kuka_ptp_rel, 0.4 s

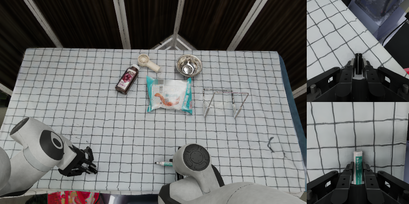R joints -9 2 25 -172 -6 173 70, 290 -153 29, 0 0 -100, -100 5 0, 14. L joints -13 7 18 -161 -40 136 122, 260 211 31, -31 -45 -84, -82 57 0, 14. Camera 240 -38 856, 37 0 -93, 4 -100 1

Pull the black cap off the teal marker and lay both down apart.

R: PTP_REL {A1 0.78, A2 1.30, A3 -2.65, A4 0.42, A5 -6.22, A6 0.59, A7 3.34}
R: GRIP(0.0)
L: PTP_REL {A1 0.32, A2 1.08, A3 -0.11, A4 0.21, A5 -0.74, A6 0.40, A7 1.18}
L: GRIP(0.0)
